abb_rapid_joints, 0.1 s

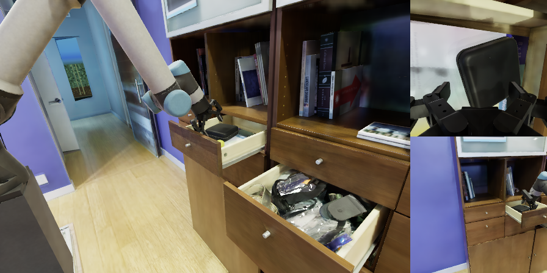R joints -186 -47 113 -185 -87 -96, 671 72 304, 49 0 -87, 87 0 49, 85. Camera 201 -578 587, 51 78 -37, 82 -57 -9
MoveAbsJ [-186.5,-46.5,112.6,-185.2,-86.9,-95.7], vmax, fine, tool0;
g_MoveTo 84.6;

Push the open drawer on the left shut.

MoveAbsJ [-186.7,-49.9,113.8,-183.9,-86.6,-95.7], vmax, fine, tool0;
g_MoveTo 84.8;
